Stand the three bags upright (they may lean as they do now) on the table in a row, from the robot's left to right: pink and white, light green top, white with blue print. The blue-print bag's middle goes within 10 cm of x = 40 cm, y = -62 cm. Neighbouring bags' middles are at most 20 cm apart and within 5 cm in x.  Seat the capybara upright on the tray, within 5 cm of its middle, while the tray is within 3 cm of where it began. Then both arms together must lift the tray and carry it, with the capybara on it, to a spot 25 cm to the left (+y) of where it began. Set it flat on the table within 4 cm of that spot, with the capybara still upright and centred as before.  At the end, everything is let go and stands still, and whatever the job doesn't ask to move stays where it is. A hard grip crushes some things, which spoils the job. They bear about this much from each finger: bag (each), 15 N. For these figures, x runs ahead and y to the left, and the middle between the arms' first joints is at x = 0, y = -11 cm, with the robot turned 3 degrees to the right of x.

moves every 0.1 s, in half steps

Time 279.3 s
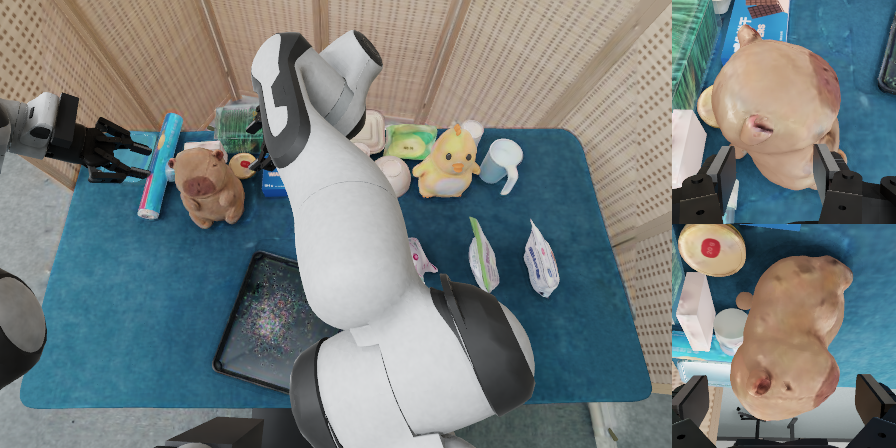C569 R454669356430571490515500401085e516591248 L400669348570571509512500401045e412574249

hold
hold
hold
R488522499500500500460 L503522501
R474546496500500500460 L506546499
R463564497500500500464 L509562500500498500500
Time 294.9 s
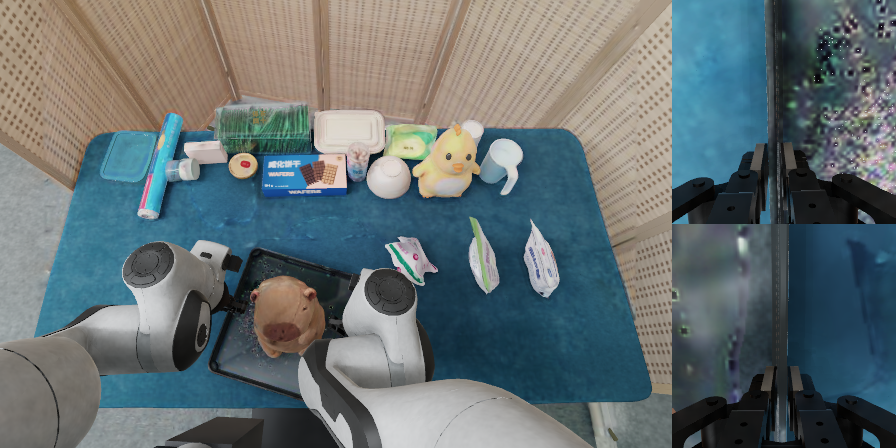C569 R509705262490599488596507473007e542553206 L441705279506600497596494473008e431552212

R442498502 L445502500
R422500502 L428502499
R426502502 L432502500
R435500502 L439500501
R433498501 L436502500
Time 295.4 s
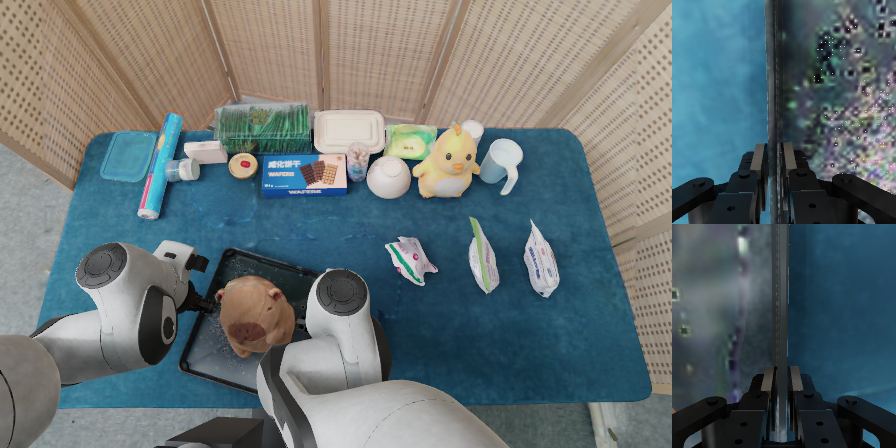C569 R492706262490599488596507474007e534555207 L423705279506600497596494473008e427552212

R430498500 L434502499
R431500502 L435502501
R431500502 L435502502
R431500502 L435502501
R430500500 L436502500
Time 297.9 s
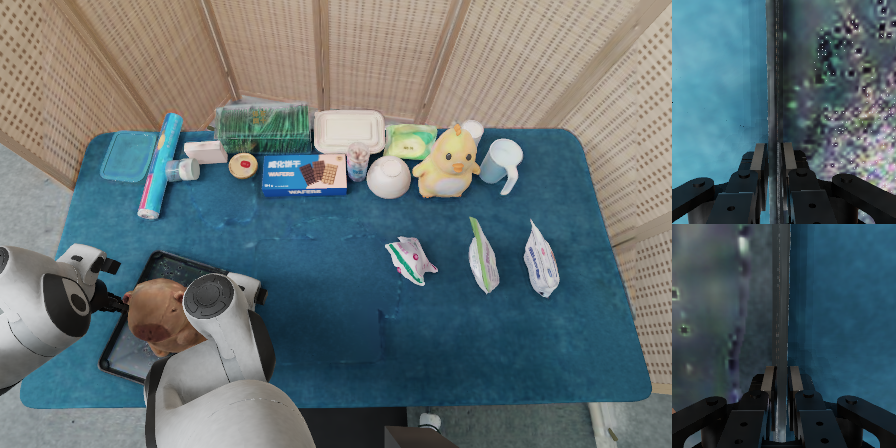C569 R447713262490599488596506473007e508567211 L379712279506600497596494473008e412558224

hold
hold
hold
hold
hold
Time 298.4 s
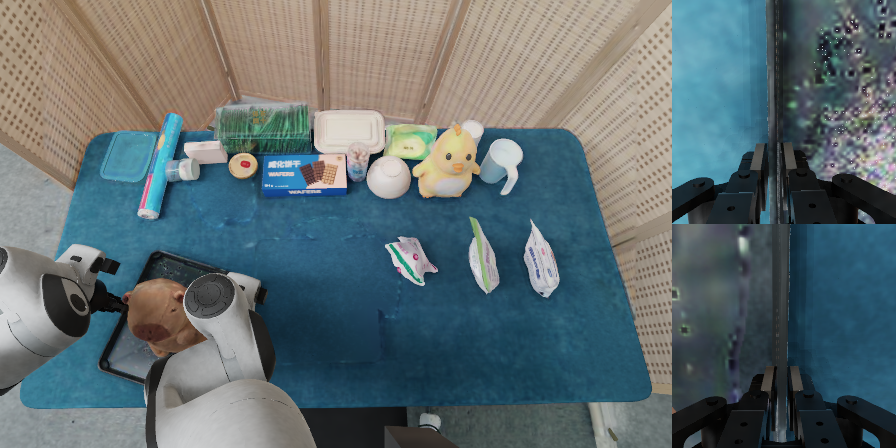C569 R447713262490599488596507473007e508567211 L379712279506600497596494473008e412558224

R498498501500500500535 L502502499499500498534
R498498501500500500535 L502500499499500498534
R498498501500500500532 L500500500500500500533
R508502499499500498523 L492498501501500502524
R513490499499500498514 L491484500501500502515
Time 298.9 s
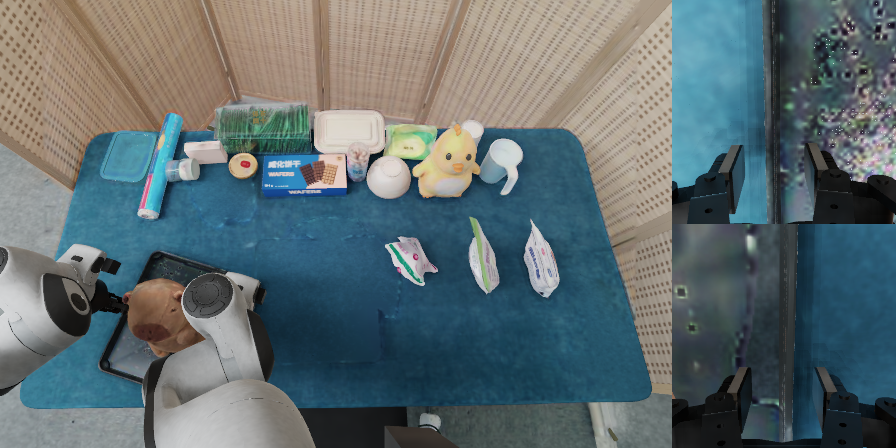C569 R446712262489599488596507473040e509567210 L379712279506600497596493473039e412557223

R509474500500500500505 L494472501500500500506
R517446495 L486446502
R528432490 L476432504
R544420487 L460418509
R551418486 L453416512
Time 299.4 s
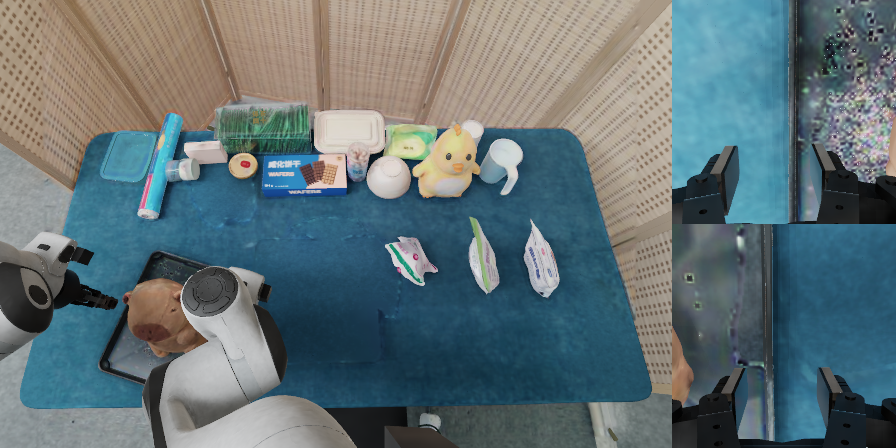C569 R452696261489599488596508473042e520559206 L373696281506600498596493473042e416553213

R535454491 L469452505
R513490494 L491490500
R498514501 L505512498
R496508502 L499504503
L497496503
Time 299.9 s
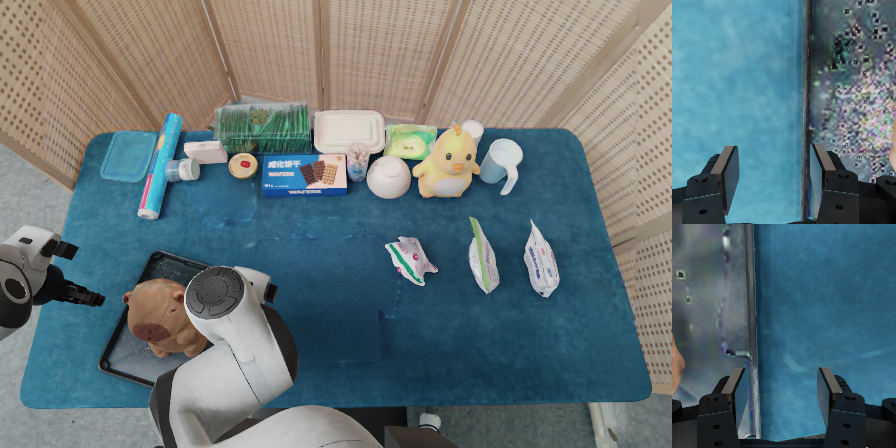C569 R455692260489599488596507473042e526556204 L371692281506600497596493473042e416552210

hold
hold
hold
hold
hold
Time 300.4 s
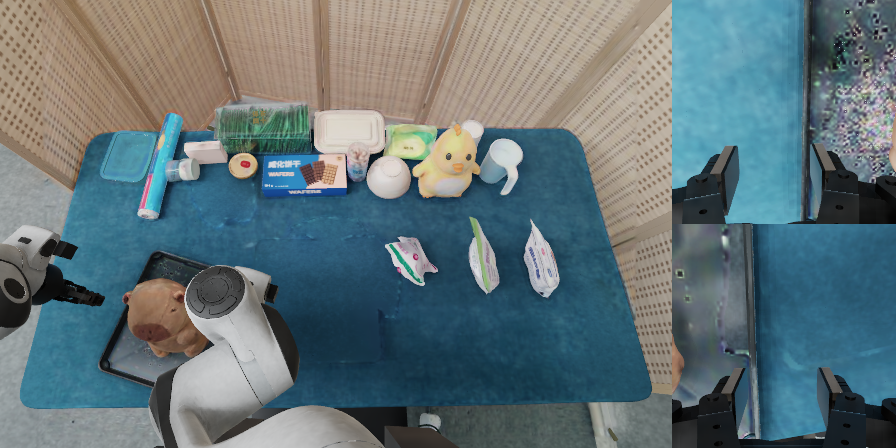C569 R455692260489599488596507473042e526556204 L371692281506600497596493473042e417552210

hold
hold
hold
hold
hold
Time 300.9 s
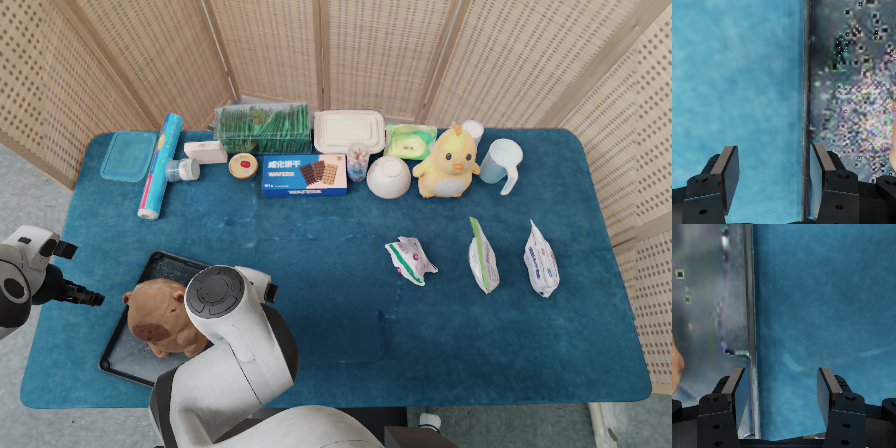C569 R455692260489599488596507473042e526556204 L371692281506600497596493473042e417552210

hold
hold
hold
hold
hold
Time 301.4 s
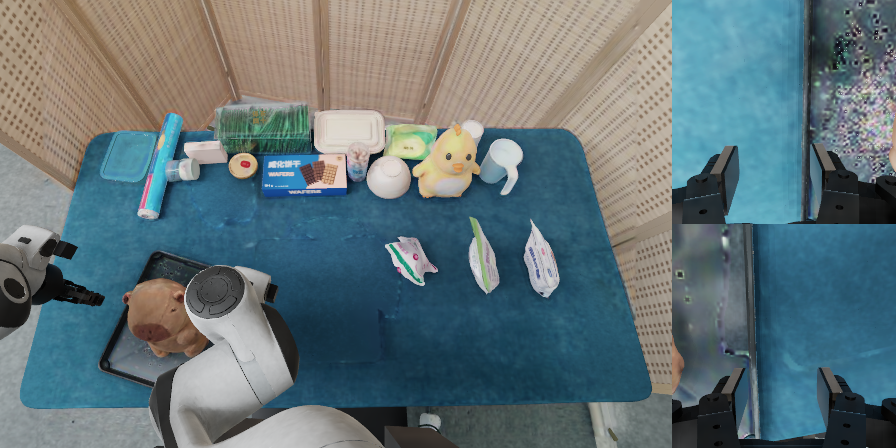C569 R455692260489599488596507473042e526556204 L371692281506600497596493473042e417552210

done
